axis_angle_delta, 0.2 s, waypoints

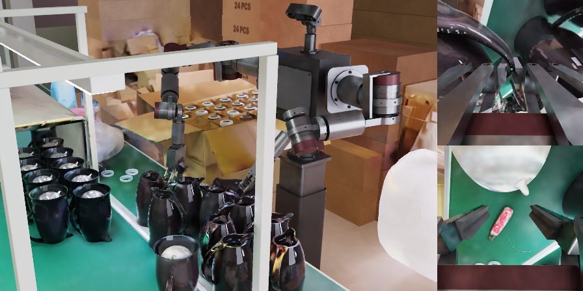R 416 -265 44, 5 -11 -99, 87 49 -1, 71. L 322 46 105, 51 -29 -81, 79 52 31, 10. Camera 1329 1414 936, -53 -78 -34, -83 56 0

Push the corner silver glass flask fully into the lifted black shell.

right position: -0.3 0.5 -0.1; rotation: 0.93 0.04 0.37 1.0; gripper: 7.0
left position: 0.0 0.0 0.0; rotation: -0.32 0.91 -0.25 0.1; gripper: 0.0
